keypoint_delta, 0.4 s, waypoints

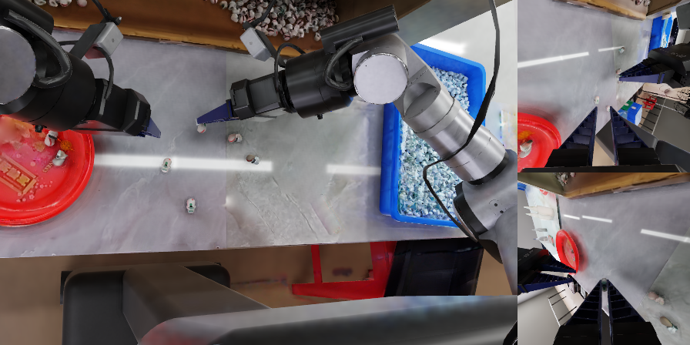R 185 646 157, -67 74 -10, 71 67 19, 11. L 95 629 125, 71 71 -3, 70 -71 -11, 26. Camera 715, 40 91 10, 92 -40 0

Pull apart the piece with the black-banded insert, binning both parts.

R528519494471459517448450506 L545517506527450526537470513
